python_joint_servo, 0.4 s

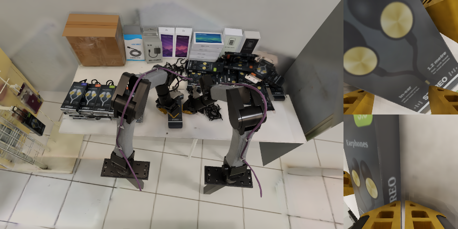R joints 18 112 61 -27 -40 22, 315 -19 29, -4 67 -74, -1 -74 -67, 0. L joints -22 117 81 -66 21 17, 280 52 46, -31 -26 -91, -53 -75 40, 50. Camera -176 28 894, 47 2 -88, 7 -100 2
right.servo_j([0.307, 1.948, 1.070, -0.470, -0.705, 0.385])
right.gripper.move(0.000)
left.servo_j([-0.387, 2.044, 1.417, -1.151, 0.370, 0.288])
left.gripper.move(0.050)

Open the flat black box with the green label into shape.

right.servo_j([0.309, 1.957, 1.061, -0.462, -0.741, 0.394])
left.servo_j([-0.393, 2.056, 1.449, -1.170, 0.364, 0.304])
